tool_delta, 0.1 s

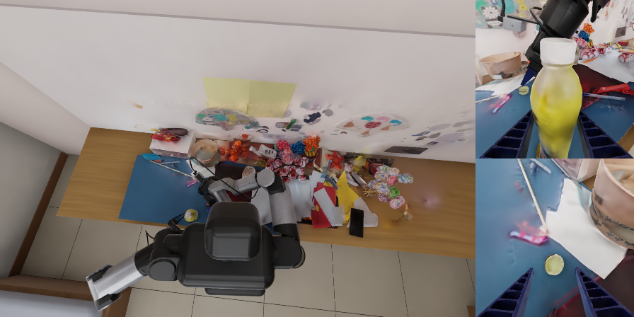R -216 1194 281, -47 77 42, 66 0 75, 56. L -269 1142 80, 65 10 75, 76 0 -65, 54. Camera 1244, -1 94 34, 100 1 0

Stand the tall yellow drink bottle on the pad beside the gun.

R498499501500500499501 L499501499500499500461
